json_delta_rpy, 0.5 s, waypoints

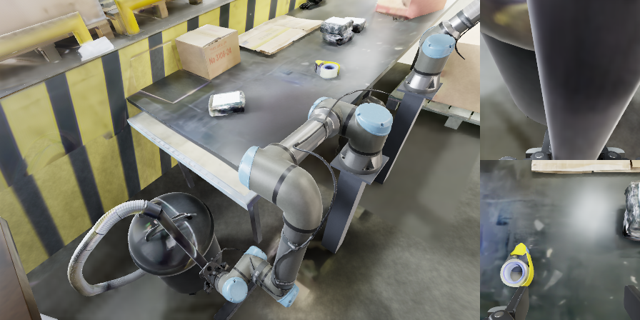R 372 -388 428, 50 1 -87, 1 -100 -1, 88. L 268 976 -347, 65 -2 -76, 6 -99 8, 35. Camera -184 1078 753, 54 -44 -72, -72 -69 -12

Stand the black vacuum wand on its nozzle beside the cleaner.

{"left": {"position": {"x": 11.7, "y": 1.4, "z": -14.8}, "rotation": {"roll": 0.1, "pitch": 2.5, "yaw": 0.6}, "grip": 0.00}}
